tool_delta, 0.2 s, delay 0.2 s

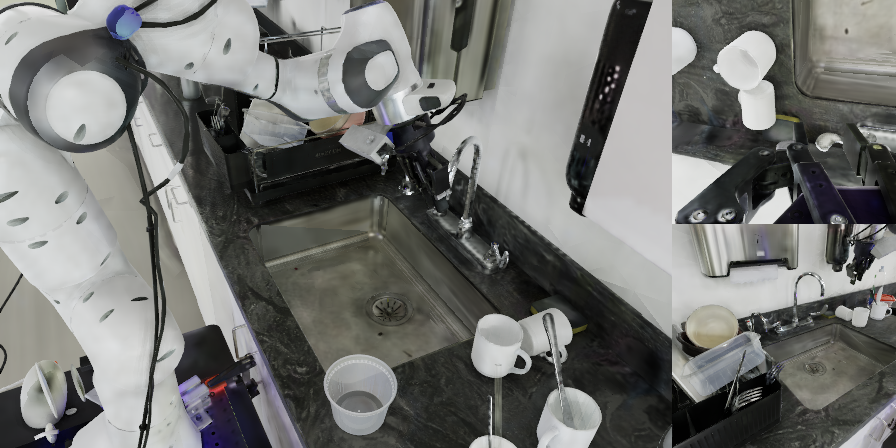R 176 539 798, 40 91 -15, -34 29 89, 29. Camera 809, 0 59 80, 100 -1 0

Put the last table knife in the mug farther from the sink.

R507697430466512527501
